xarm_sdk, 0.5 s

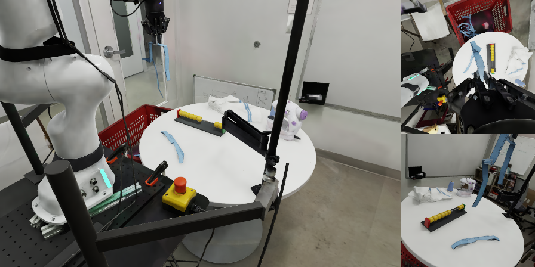R 515 143 486, 2 3 -100, 98 -19 2, 19. Camera -259 -560 687, 71 45 -54, 53 -85 0
arm.set_servo_cartesian([514.7, 142.9, 486.5, 179.0, -1.7, 79.0])
arm.set_gripper_position(185)

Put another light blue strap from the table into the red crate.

arm.set_servo_cartesian([503.8, 137.3, 491.2, 180.1, -0.3, 79.2])
arm.set_gripper_position(3)
